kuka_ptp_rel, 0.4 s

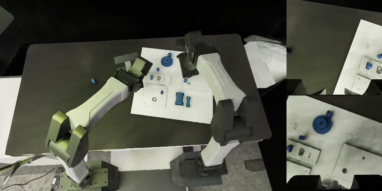R joints 4 104 86 -50 0 -3, 383 -228 109, 37 2 -93, 12 -99 2, 13. L joints -39 107 86 -41 -28 -42, 365 21 109, 62 11 -78, 17 -99 0, 38. Camera -20 -8 877, 40 -2 -92, -9 -100 -1

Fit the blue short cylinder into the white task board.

R: PTP_REL {A1 6.83, A2 -0.74, A3 -1.04, A4 -1.08, A5 0.20, A6 0.70}
R: GRIP(0.0)
L: PTP_REL {A1 5.75, A2 -2.39, A3 -3.73, A4 2.03, A5 0.67, A6 1.04}
L: GRIP(37.4)
